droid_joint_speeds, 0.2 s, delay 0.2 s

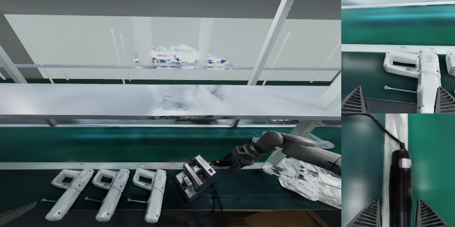R joints -66 -79 -1 -102 2 -4 59, 440 -385 30, 23 26 -94, 97 0 24, 60. L joints 124 9 -74 -133 -40 37 -37, 178 619 170, 69 15 -70, 12 -99 -10, 119. Base. Camera 44 25 665, 86 -1 -51, -1 -100 1

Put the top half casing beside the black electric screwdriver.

[-0.75, 0.37, 0.97, -0.23, -0.32, 0.12, -0.05, 0.49, 0.00, 0.00, 0.00, 0.00, 0.00, 0.00, 0.00, 0.00, 0.000, 0.000, 0.00]
